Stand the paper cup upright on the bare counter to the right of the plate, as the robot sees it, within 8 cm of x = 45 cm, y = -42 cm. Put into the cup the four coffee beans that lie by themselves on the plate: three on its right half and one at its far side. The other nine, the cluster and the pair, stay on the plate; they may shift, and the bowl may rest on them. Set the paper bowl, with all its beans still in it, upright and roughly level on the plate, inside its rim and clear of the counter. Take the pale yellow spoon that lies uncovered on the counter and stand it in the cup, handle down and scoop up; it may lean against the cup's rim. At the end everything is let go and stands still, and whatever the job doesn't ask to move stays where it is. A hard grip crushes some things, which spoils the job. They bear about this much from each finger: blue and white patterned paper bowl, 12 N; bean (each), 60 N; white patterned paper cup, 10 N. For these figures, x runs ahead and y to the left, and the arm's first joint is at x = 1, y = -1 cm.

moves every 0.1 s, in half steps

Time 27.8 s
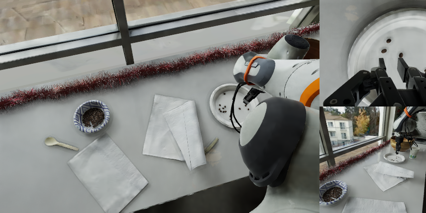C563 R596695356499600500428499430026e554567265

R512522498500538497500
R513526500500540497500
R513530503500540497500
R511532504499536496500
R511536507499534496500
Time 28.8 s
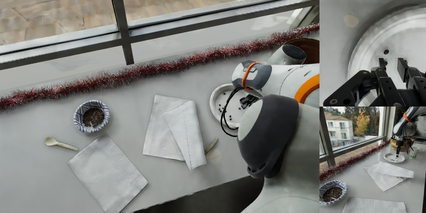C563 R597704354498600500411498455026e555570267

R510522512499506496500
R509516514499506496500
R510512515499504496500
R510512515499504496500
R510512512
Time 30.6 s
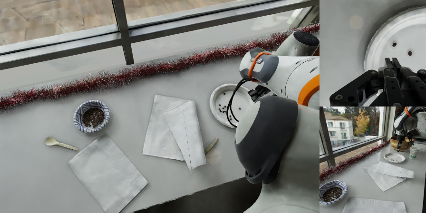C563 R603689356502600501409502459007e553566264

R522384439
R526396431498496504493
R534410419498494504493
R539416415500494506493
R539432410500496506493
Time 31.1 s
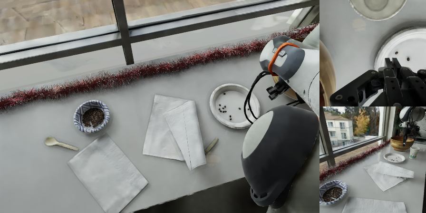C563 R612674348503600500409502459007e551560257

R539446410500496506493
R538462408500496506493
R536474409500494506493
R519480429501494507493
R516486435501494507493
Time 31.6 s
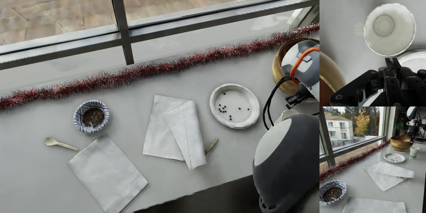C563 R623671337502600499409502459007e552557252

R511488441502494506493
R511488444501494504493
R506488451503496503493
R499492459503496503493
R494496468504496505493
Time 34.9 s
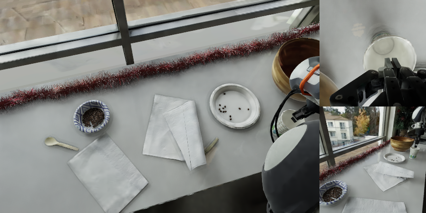C563 R627677326501600500410501457007e554556249

R500570506
R500560503
R498546501
R498526501
R498512501
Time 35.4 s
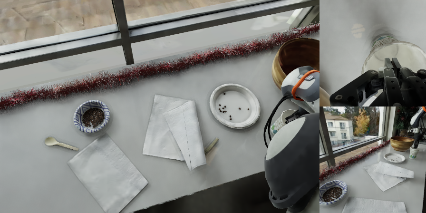C563 R627686326500600500410500457007e557560252

R498504501500500500514
R498500501500500500513
R498500501500500500513
hold
R498470501
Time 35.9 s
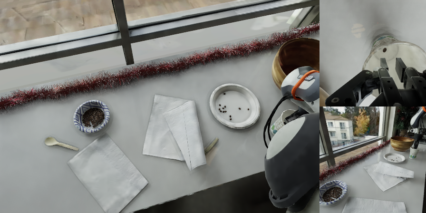C563 R627686326500600500410500457020e557559252

R498438501
R490400506498500501506
R481370508498500501506
R457386520
R438416531
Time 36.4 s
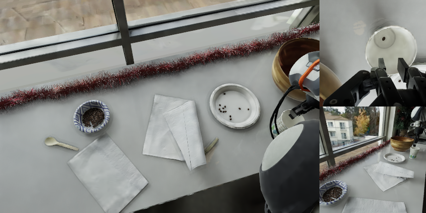C563 R625671330501600502410502456027e553556249

R423458539
R417486544494504502500
R417508541494504502500
R422516537494504502500
R429528536493504501500
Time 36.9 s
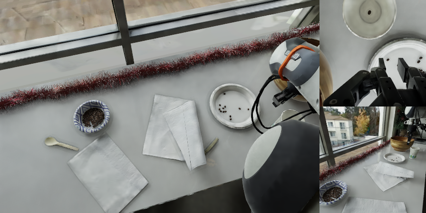C563 R610669340500600502410501456027e548555250

R434538537494504500500
R440550537
R446558538
R448564538
R451564538
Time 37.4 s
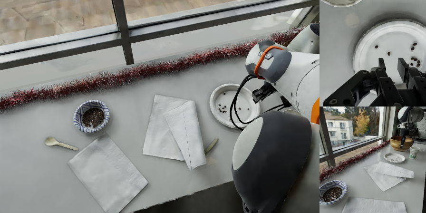C563 R597678348498600501410499457027e547557255

R469546526
R478544521
R486542517
R489540517
R492534515
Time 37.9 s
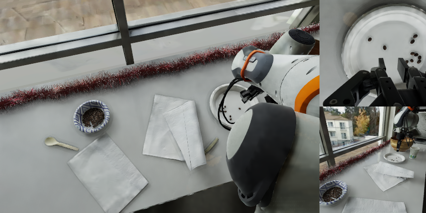C563 R591687352498600501410499457027e547560260

R496532511
R502528509
R505526506
R507524505
R507524505
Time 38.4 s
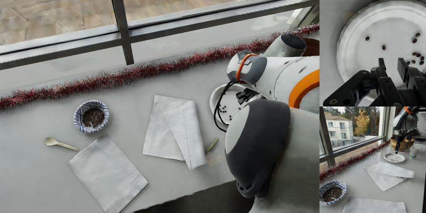C563 R589692353498600501410499457027e548562262

R505522506
R505522506
R505518506
R507512505
R508508506
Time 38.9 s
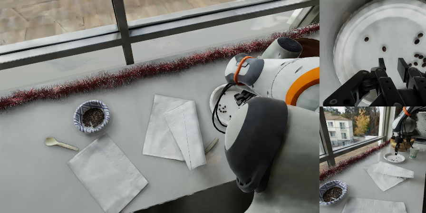C563 R589695353498600501410499457027e548563264

R509504505
R509502505
R509502505
R509502505
R507502505
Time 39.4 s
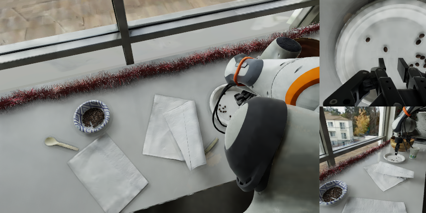C563 R589695354499600500409500457027e548564264

R505502503
hold
hold
hold
hold
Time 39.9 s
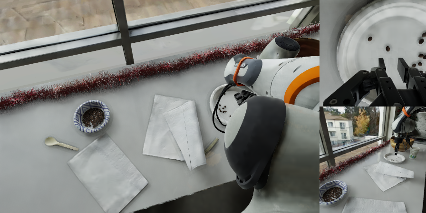C563 R590695354500600500409500458027e548564265

R500498497
R500498497
R499498496
R499498496
R499498496
R500498497
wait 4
R503518487
R506538479
R506554476
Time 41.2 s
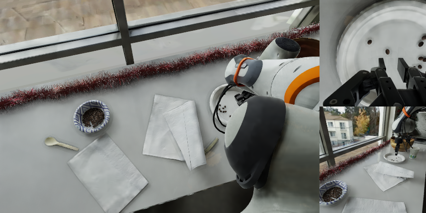C563 R590697353500600499409499458027e549565265

R506564482
R504560492
R503550497
R503532500504496499500
R503518503506496500500
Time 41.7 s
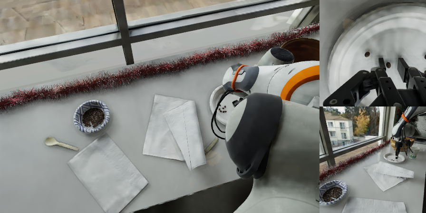C563 R590705351500600497409499459027e550568268

R503510503506496500500
R503508503506496500500
R503508503506496500500
R503508503506496500500
R503508500504498499473
R502508499503500500473
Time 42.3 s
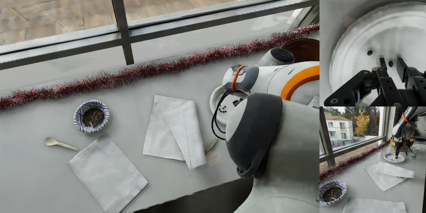C563 R591705351500600499410500457019e550568268

R497508497501500502476
R496510495501500502487
R496508495501500502494
R496508495501502502494
R498486494501502502494
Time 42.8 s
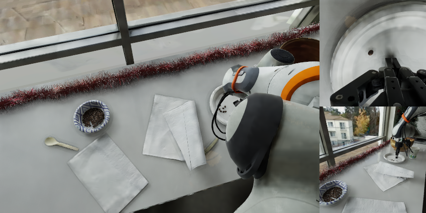C563 R591705352501600500410501457006e550567267

R501464492
R507424486
R511384483
R522352471
R529336460
R542344447
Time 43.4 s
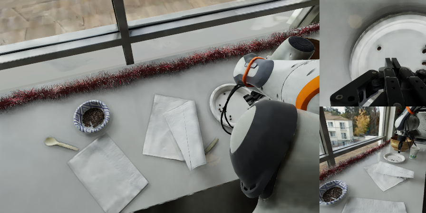C563 R597688350502600502410502457006e549561260

R549360438
R553390435
R551414436
R551438439
R552454441
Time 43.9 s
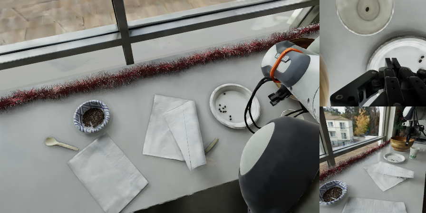C563 R610672340502600501410502457006e548555251

R555468441
R556476442
R535480458
R530484464
R524488469
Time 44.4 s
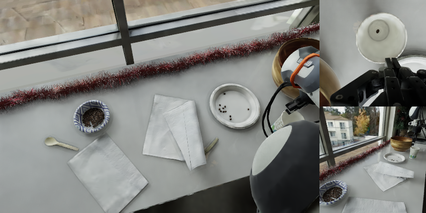C563 R621671331502600501410502457006e550555248

R525490471
R519490476
R513500481
R507506489
R502510493
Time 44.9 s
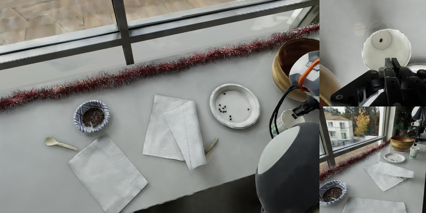C563 R626672327501600501410502457006e551555248

R503510495
R505510496
R506508498
R507508499
R506504500
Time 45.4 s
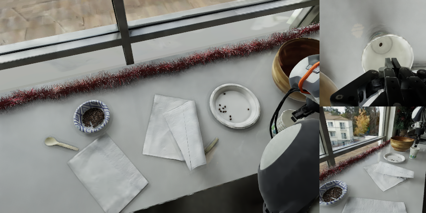C563 R627675326500600500410500457006e553556249

R504498502
R501494504
R500492506
R500492506
R500492506
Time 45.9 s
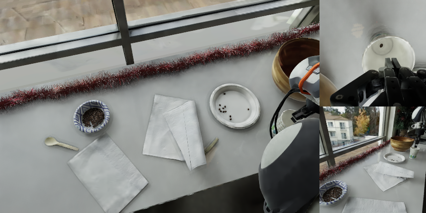C563 R627676326500600500410500457006e553556249

R501492504
R500492503
R500492503
R500492503
R498494501
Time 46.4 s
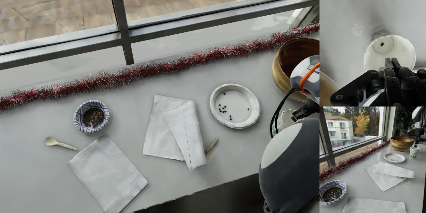C563 R627675326500600501409500458006e553556249

R497496500
R496496498
R496498498
R496498498
R497498497
R497498497
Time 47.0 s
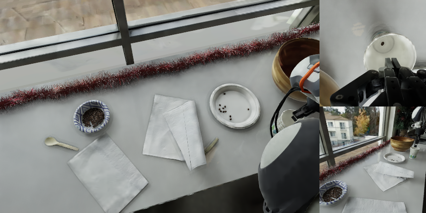C563 R627675327500600501409501458006e553556249

R497498497
R497500497
hold
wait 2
R499522498
R497542497
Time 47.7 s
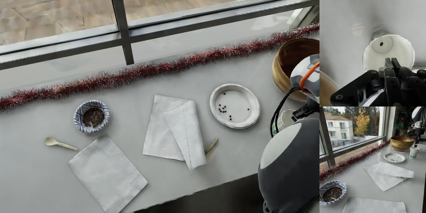C563 R627675326500600500409500458006e553556249

R499560498
R501572502
R507570505
R508560506
R509542508
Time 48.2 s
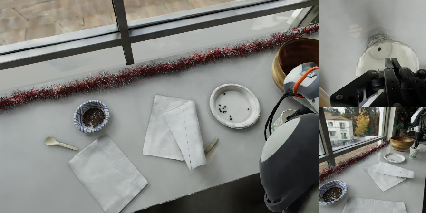C563 R626683325499600499409498458006e555558252

R508528509
R508518509502498496514
R508514509502498496514
R508514509502498496514
R509514508
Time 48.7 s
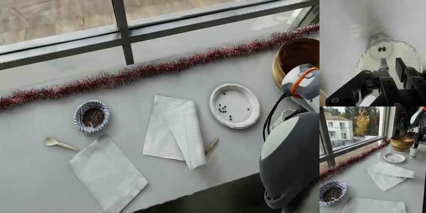C563 R626685326499600499409499458020e555559252

R508484504
R507450502
R498410507502500499506
R488376510500500500506
R464388522498498501500
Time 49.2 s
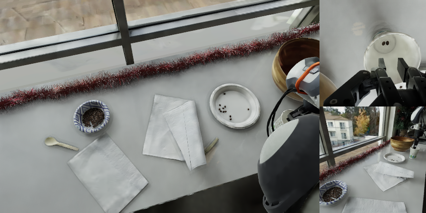C563 R627676328500600502410501457026e553557251

R445412533
R429452544496498501500
R425480550
R426498552494500500500
R429504552
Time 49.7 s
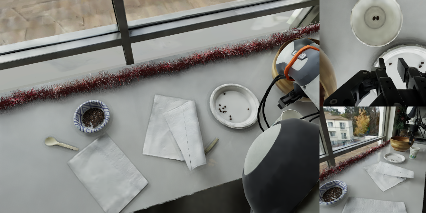C563 R614669338500600503411501454026e548555250

R433512551494500500500
R437518553
R440524556
R444530560496500498500
R446534563
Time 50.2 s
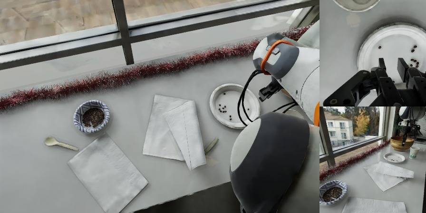C563 R600672348498600501412499452026e546556254

R447536565
R450536565497502497500
R449536567
R449536567499500496500
R447536568
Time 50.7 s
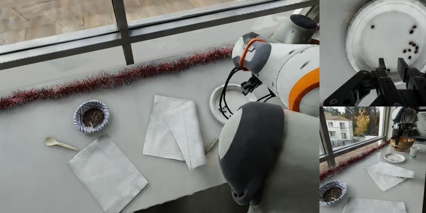C563 R588679358498600501413499450026e545560261

R447536568
R447536568497502497500
R467526551
R473528546
R481528540
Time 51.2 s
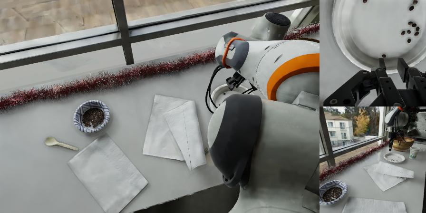C563 R579685367498600500414499449026e543565267

R481530537499502496500
R484524531
R489524525
R495524519
R500522516
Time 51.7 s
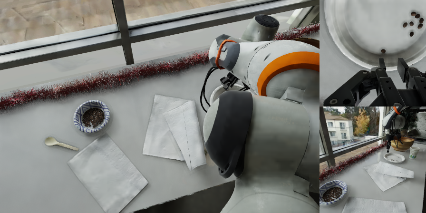C563 R576690370499600500414499448026e543568271

R502522514
R502520514
R499518514
R499518514
R499514514
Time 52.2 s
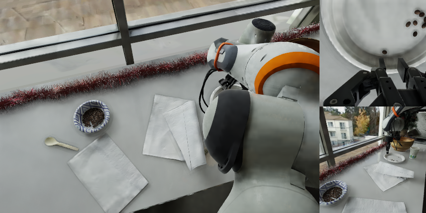C563 R575694371499600500414499448026e543570273

R500510513
R502504512
R502500512
R503498510
R502500509
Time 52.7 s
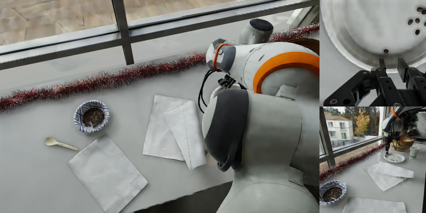C563 R575695372500600500414500449026e543571273

R501500504
hold
hold
R502500496
R502500496
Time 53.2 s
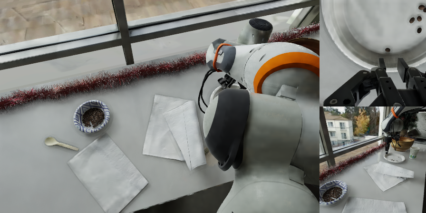C563 R575695373501600500413501450026e544571274

hold
hold
R497500497
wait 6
R504518492
R507538484
R509554482
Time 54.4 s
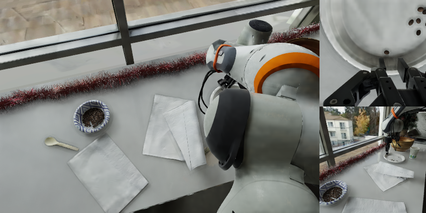C563 R575697371500600499413499450026e544572274

R508562485
R508554494
R504544499
R504526502
R505512503
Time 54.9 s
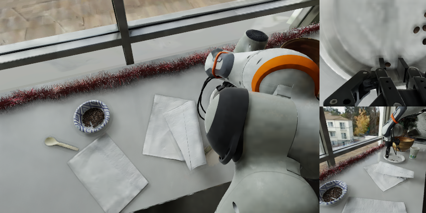C563 R576705370500600498413498451026e545575276

R505508503
R505508503
R503508500
R503508497
R502508496502500499474
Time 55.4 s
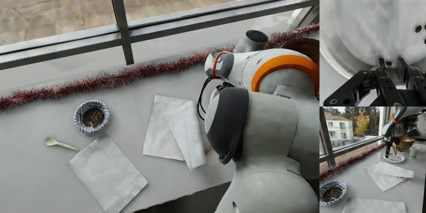C563 R576705371500600499414500450026e545575277

R502508496500500500474
R500508494500500500477
R499508493500500500487
R499508493498500501492
R499508493498500501492
R501486492498500501492
R502462490
R511420483
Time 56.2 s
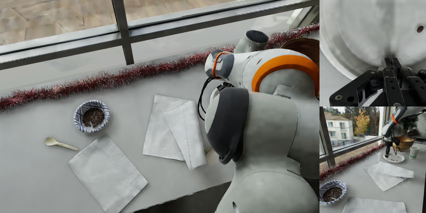C563 R577705371501600500414501449008e545574276

R516380476
R534354456
R545344439
R550366426
R551394421
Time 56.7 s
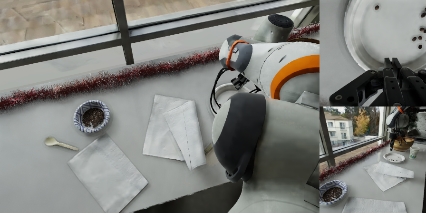C563 R587685366502600501414502449008e545566267

R548422420
R545440423
R544446424
R543444427500502506492
R545442429500502506492
